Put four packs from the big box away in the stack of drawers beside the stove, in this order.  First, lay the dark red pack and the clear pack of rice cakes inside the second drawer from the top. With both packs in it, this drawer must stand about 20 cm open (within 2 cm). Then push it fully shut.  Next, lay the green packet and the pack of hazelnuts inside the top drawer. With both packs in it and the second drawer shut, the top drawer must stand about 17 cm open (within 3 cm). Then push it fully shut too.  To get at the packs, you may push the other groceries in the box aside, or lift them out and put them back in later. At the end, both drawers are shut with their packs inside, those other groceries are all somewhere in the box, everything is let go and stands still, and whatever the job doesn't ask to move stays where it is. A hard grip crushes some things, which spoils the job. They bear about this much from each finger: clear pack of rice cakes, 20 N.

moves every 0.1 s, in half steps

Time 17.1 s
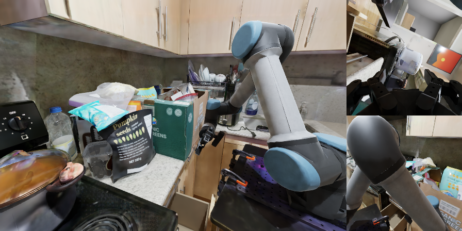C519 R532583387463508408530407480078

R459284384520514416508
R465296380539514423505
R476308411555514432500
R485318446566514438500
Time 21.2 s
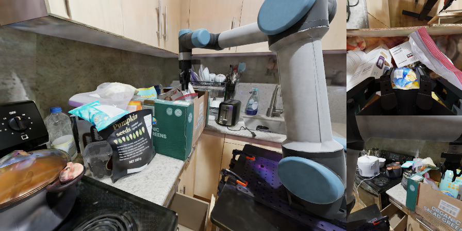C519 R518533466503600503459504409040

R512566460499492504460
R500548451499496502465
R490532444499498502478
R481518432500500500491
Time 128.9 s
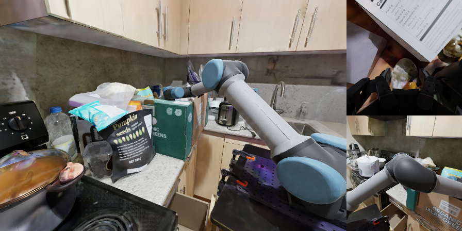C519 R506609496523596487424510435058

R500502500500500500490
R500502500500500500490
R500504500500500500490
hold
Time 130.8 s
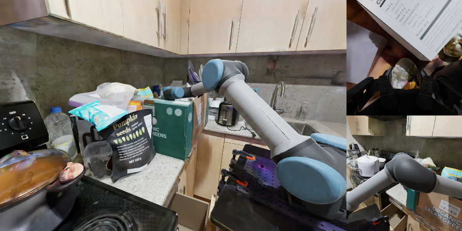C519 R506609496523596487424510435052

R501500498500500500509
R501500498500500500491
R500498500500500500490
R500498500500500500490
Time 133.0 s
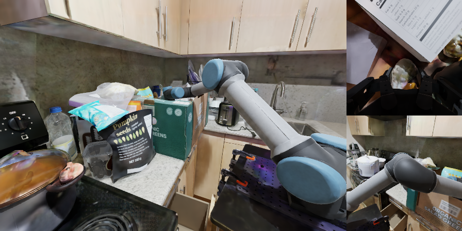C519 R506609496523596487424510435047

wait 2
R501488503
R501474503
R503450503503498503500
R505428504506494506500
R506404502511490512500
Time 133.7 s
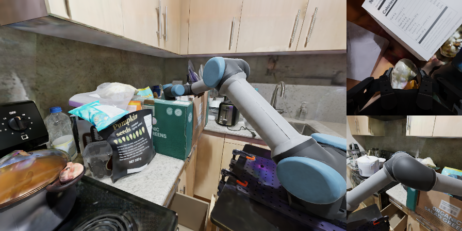C519 R506603496522597489425510435047

R508388501516486516500
R515372494515484518500
R519362488515482518500
R524354481512480519500
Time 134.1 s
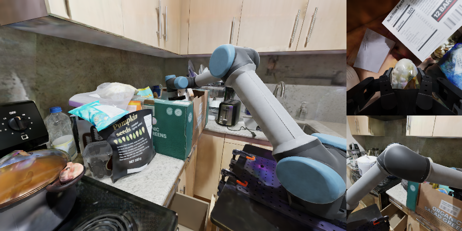C519 R507588496516599496429509431047

R527348476508480520500
R525354477505470523500
R522360478502462526500
R519368483498456529500
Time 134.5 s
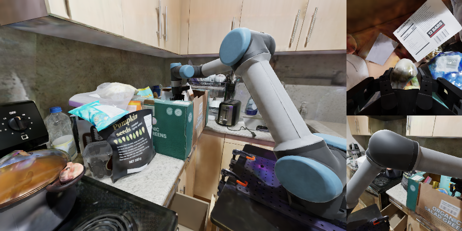C519 R509569493506600500437504423047

R515372486498450531500
R513374487495448532500
R513376487495446532500
R510408491496460524500
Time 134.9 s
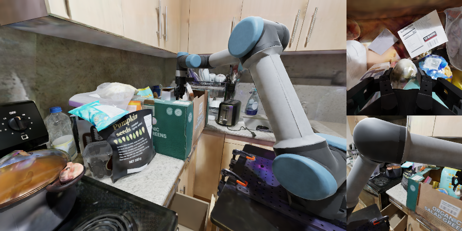C519 R510554492493600499455496411047

R508436494499472516500
R507464498499486510500
R506484500499492504500
R504494501
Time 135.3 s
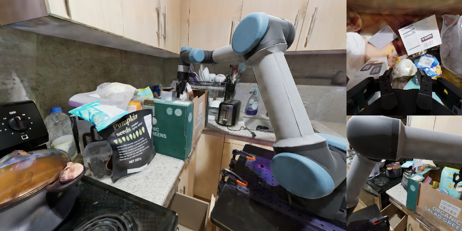C519 R511548491488599498463493407047

R504498501
hold
hold
R502504501
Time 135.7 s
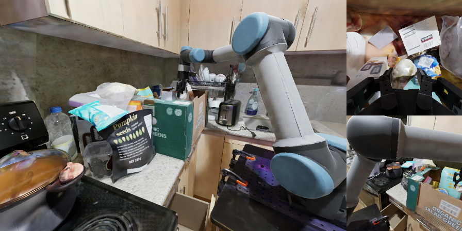C519 R511547491488599497464493407047

R500504500
R500504500
R500504500
R500504500
R500504500
R500504500
R500504500
R500504500
R500504500
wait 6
R523442483492500504500
R546386465484500505500
R569340435476500509500
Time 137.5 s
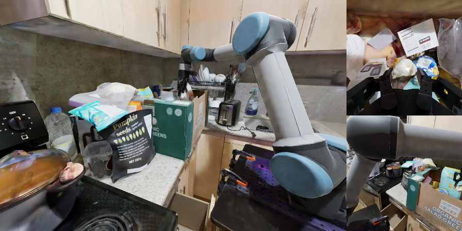C519 R514544490488599494464490407047

R584310410470500509500
R590334362467500510500
R593368323464500511500
R590408290464500511500
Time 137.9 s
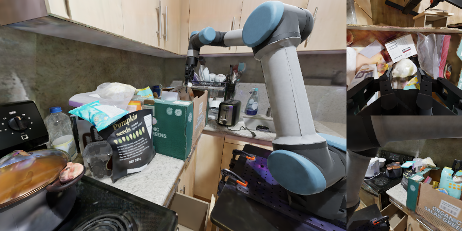C519 R524525475484597480464475410047

R588440268464498511500
R572474254460498512500
R556496246457498513500
R527526245452498515500
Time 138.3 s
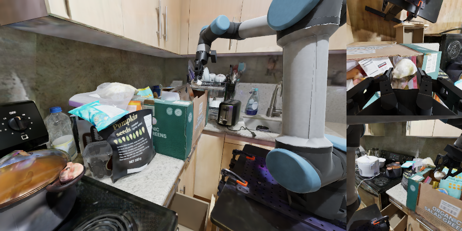C519 R533521447480591464467459415047

R501546244447498518500
R482562246445498519500
R469572248442498520500
R462576248442496520500
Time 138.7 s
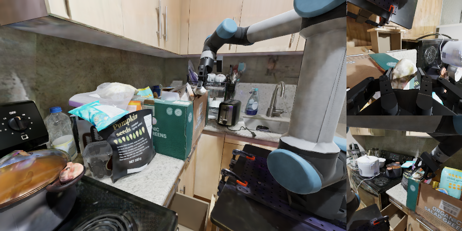C519 R532528417474579444471438427047

R458578248442496522500
R457578250442496522500
R457580250442498522500
R456580252440498521500
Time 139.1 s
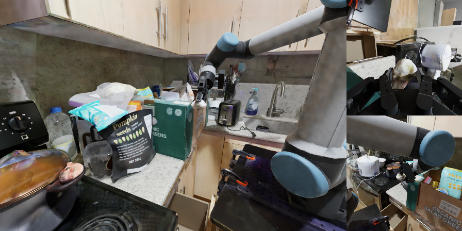C519 R526538387469560426479420444047

R458582253440498520500
R457612280445498519500
R457640307447498518500
R457678354454498516500
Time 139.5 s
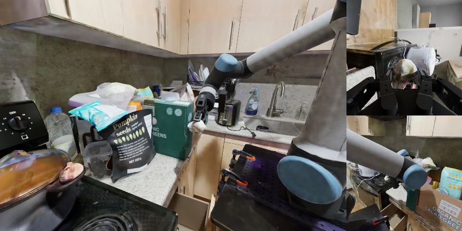C519 R521552360465538414486407465047

R458708395461498516500
R459728422465500515500
R460740439468500514500
R463744449470500513500
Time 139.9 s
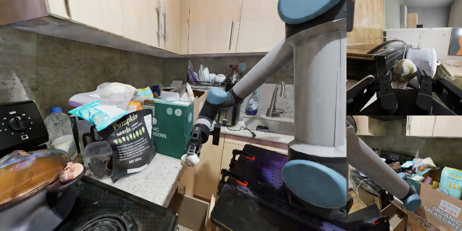C519 R515578350464521409492402480047

R465746454473500512500
R474740466483500507500
R483734477490500503500
R487728487
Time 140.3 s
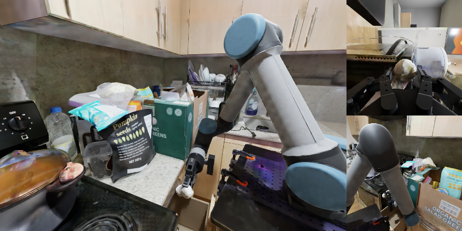C519 R512607346463512408495401489047

R491724495502500501500
R487710502506500500500
R483698507509500499500
R477678511510498497500
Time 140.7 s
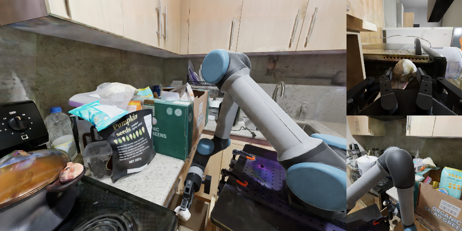C519 R511633346463514408495401487047

R471662516512498496500
R468644512517500493500
R464630507522500491500
R462618500529502489500
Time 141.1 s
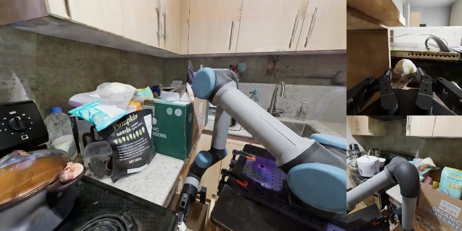C519 R508651347464521409492402481047

R462610493534504488500
R477600494537500485500
R492594497537496483500
R508588501538492481500
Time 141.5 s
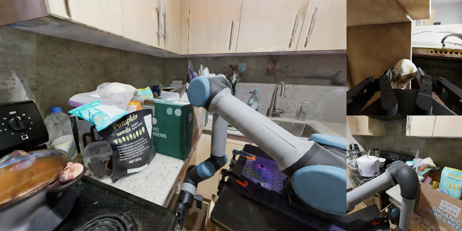C519 R505664347466536413486407467047

R518586504539488480500
R523584506539486478500
R525584507540486476500
R528580503536486476500
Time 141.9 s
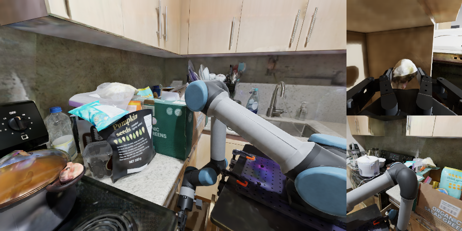C519 R507674348474552419480415451047

R531574502533486478500
R530570500528488480500
R528564497524488481500
R523562495521490482500
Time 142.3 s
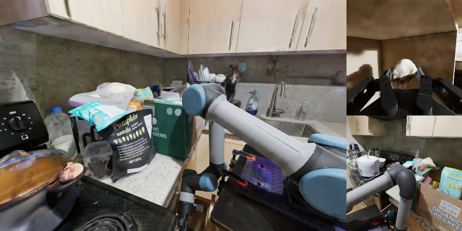C519 R511683347484564425476423440047

R520562492520490484500
R515562493518490485500
R513564494518492485500
R512564496518492485500
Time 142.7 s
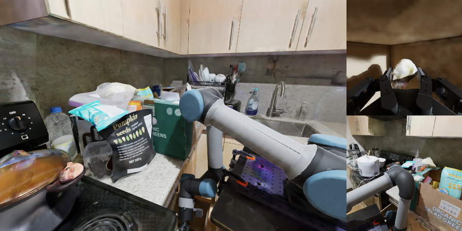C519 R514690346491570429473430434047

R513564498519492483500
R514562503520492484500
R514562503521492482500
R513560506523492483500
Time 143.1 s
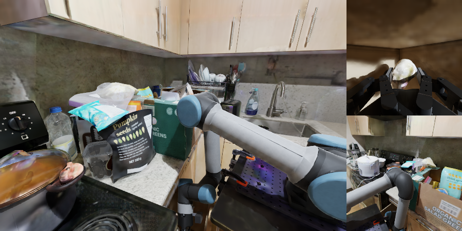C519 R516698346499576435471438428047

R510558508525494483500
R509552505527494482500
R507548505529496483500
R506544500529496483500
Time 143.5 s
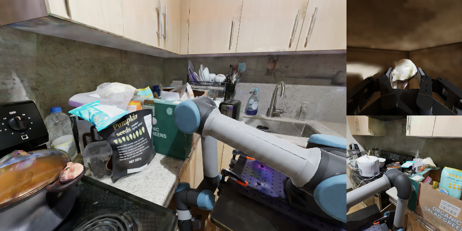C519 R518705347506582444468448421047

R506540500531496483500
R504530499524496487500
R500520500516498491500
R498512499510498495500
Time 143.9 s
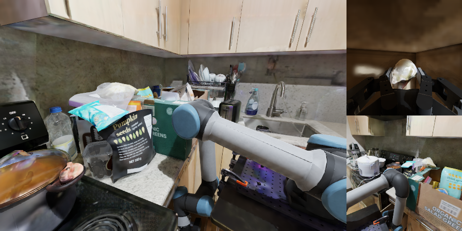C519 R519708347512587452466459416047

R496506501
R496502501
R496502501
hold
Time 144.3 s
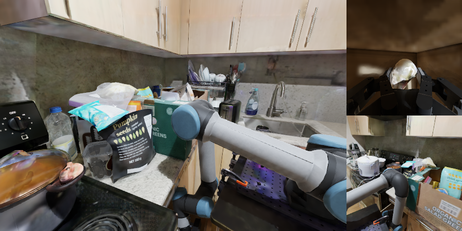C519 R519709347513588454466460415047

hold
hold
hold
hold
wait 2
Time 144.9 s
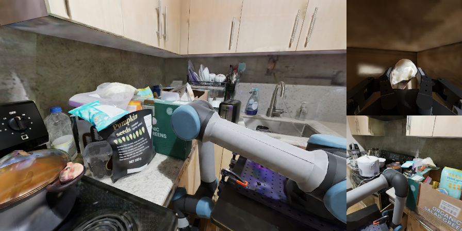C519 R519709347513588454466461414047

R500498500498500499517
R500498500500500500517
R502498501500500500517
R500500500500500500517
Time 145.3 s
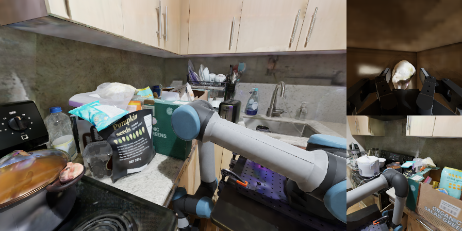C519 R519709347513588454466460415061

R500500500500500500506
hold
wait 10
R497490501492502506500
R497480503484502509500
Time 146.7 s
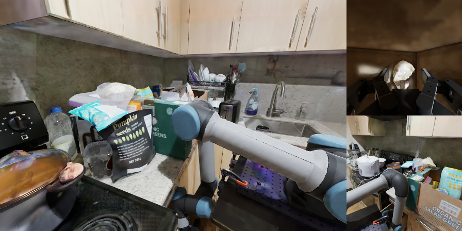C519 R519709347513587453467459415064

R494470504478504514500
R492464506473504516500
R489454502470504519495
R485446499470504519495
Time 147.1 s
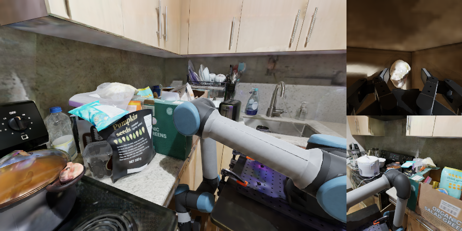C519 R518705347507583444468449420064

R484440497472506520491
R482436498474506521491
R481434500476508519491
R480432502478508520491
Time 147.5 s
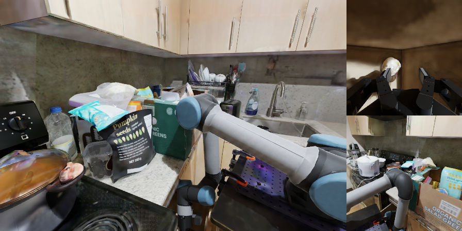C519 R516698346499576435471437428055

R480432504481508519491
R481430506481508519491
R480432508483508518489
R480432510483508518490
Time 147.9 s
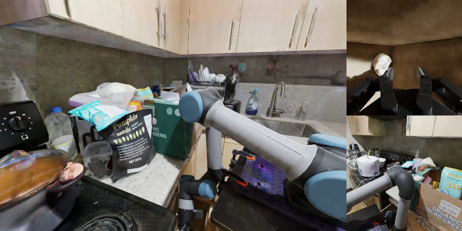C519 R514690346491570429474430434047

R477434511481510517488
R473436512481510517489
R469432510478512520492
R466428507474514521493
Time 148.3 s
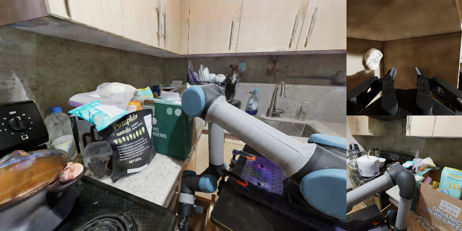C519 R511683347483563424476423441036

R465422503469516523500
R466416501466516524500
R466412499464516526500
R467410497462516525500
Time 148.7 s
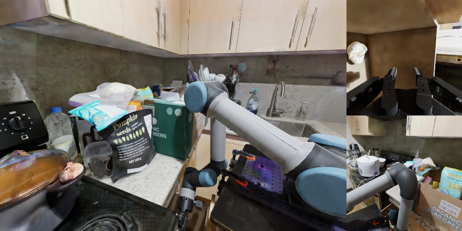C519 R507673347473550418481413454034

R475408500462514525500
R484406503461512522500
R499402508461506520500
R512398515462502519500
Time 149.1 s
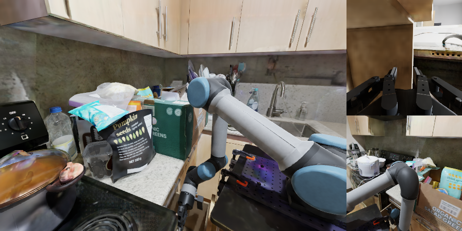C519 R506662346465532412488405470034

R521390512468500514500
R525380507470500513500
R528372499477500511500
R530364491480502508500
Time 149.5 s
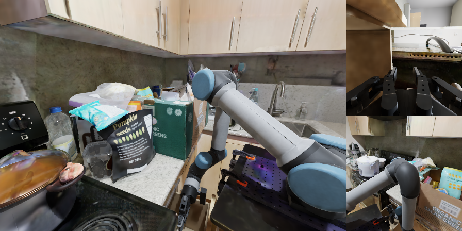C519 R509649347464519408493402483034

R526340492485502507500
R520318492490502505500
R515296494492502504500
R510284495492500504500
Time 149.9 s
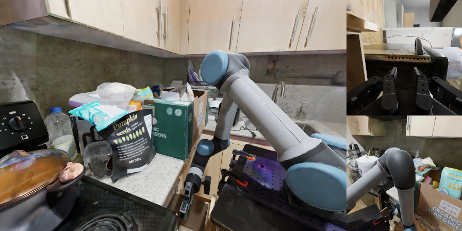C519 R511628346463513408495401488034

R513272500497500501500
R515266505502500501500
R525256515512500496500
R533250522519500494500
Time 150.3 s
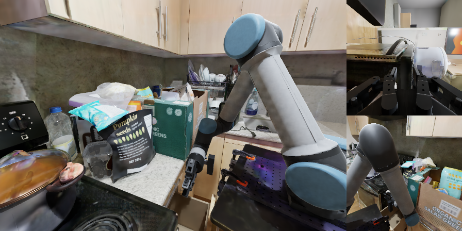C519 R513600347463513408495401488034

R541246529525500490500
R544244532529500489500
R548246546532500488500
R549250559534500486500
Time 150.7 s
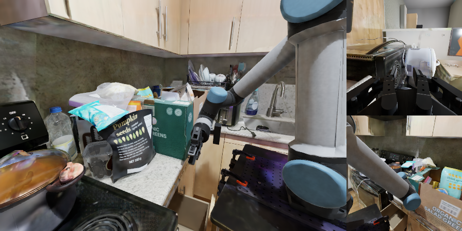C519 R517570351464525410491403477034

R550284606543502485500
R552318651551504482500
R550352691555504481500
R551376721560504479500
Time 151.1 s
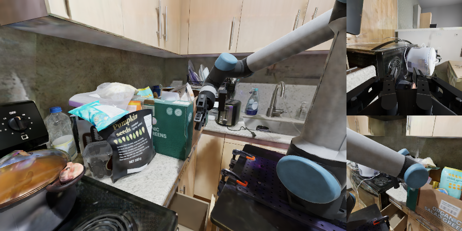C519 R523547368466544417484410459034

R551392738560504479500
R551400746563504477500
R551404750563504477500
R550406754563504477500
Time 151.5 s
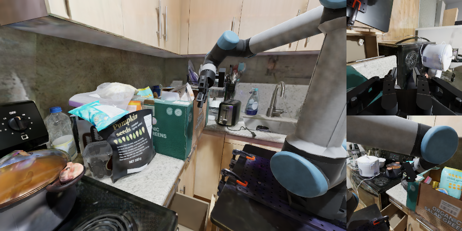C519 R528535396470566431476425438034

R549408756562504479500
R549408756562504479500
R530426758562514475500
R510444759561526470500
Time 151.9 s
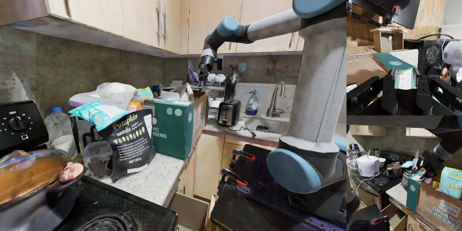C519 R534524427476584451469446422034

R473480751555546464490
R442512742550562458490
R418536732547576457483
R400552723545582456483
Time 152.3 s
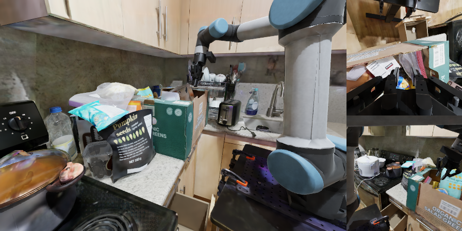C519 R529524456484596476443471423025

R391566716545588456484
R386576713545590456486
R396596686542592457488
R405614660540592459489
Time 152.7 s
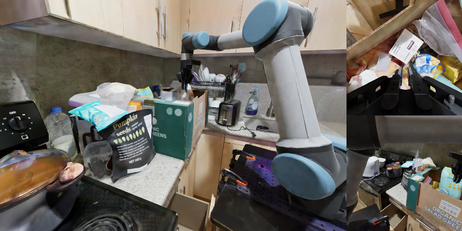C519 R516533481498600497416496447011

R418632626536592462493
R429648600533592465494
R438656582531590466495
R443662573530590468500
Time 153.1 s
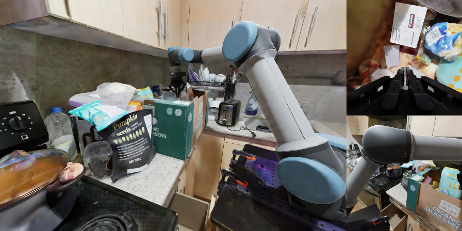C519 R508550495515599508403516483004

R449660563527580471500
R454658558524572474500
R465648547517552481500
R474640538513532487500
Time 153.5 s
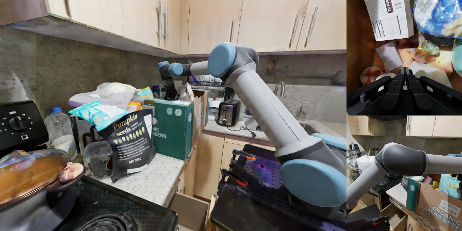C519 R503569502528595511405527515002

R483634532507518492500
R488628528503508497498
R491596520
R494568513
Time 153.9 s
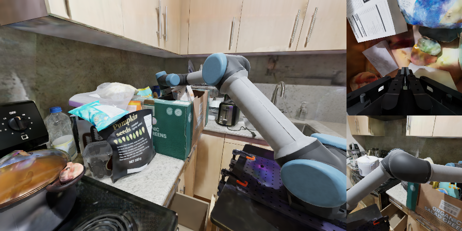C519 R501583505531594511406528521002

R495540507
R499524504
R499514502
R500510500
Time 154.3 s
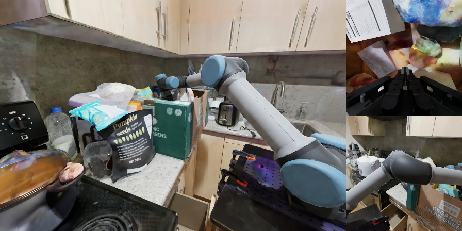C519 R501587506531594511406528521002

R500508500
R500506500
hold
hold
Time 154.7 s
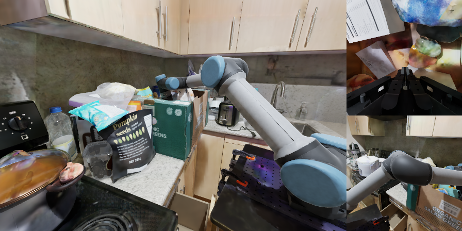C519 R501588506531594511406528521002

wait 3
R501514503
R501532504
R500548506
R499560508
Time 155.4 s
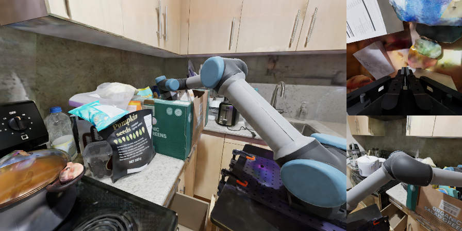C519 R500591506531594511406528521002

R497568509
R497570509
R497564508
R499554508
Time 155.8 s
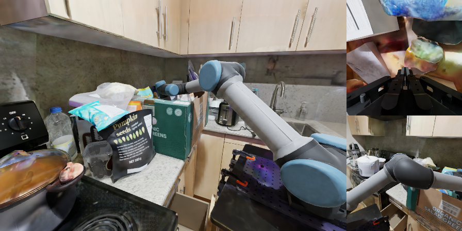C519 R500599507531594511406528521002

R500546506
R500540506
R501528504
R499518504
